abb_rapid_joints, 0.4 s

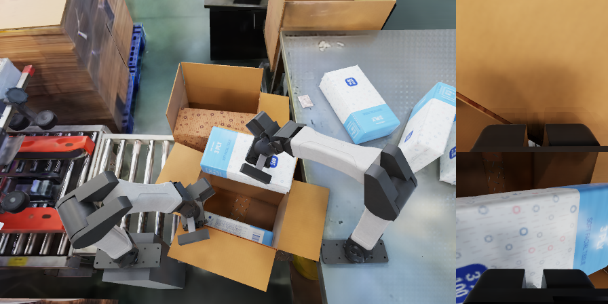R joints 45 104 78 -40 1 -113, 342 -62 421, 29 28 -92, 31 88 37, 0. L joints -55 93 34 -25 6 114, 164 148 278, -2 -16 -99, -18 97 -15, 0. Camera -122 46 1212, 48 -1 -88, -2 -100 0
T_ROB_R: MoveAbsJ [45.5,104.3,77.6,-39.5,0.5,-113.1], vmax, fine, tool0;
T_ROB_R: g_MoveTo 0.0;
T_ROB_L: MoveAbsJ [-55.5,92.7,34.4,-24.7,6.4,113.7], vmax, fine, tool0;
T_ROB_L: g_MoveTo 0.0;

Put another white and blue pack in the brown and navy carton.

T_ROB_R: MoveAbsJ [49.9,102.8,73.6,-42.9,0.4,-107.3], vmax, fine, tool0;
T_ROB_L: MoveAbsJ [-54.6,96.1,31.8,-22.3,7.0,113.7], vmax, fine, tool0;
